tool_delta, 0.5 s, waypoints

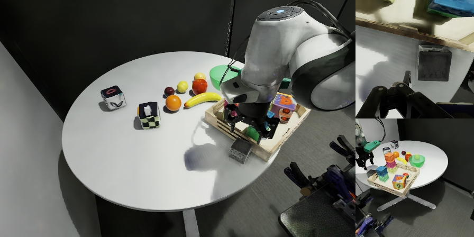R 173 454 354, 1 100 -1, 81 -1 -59, 80. Camera 554, -6 71 70, 100 8 0

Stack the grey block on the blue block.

R498500564501500503501
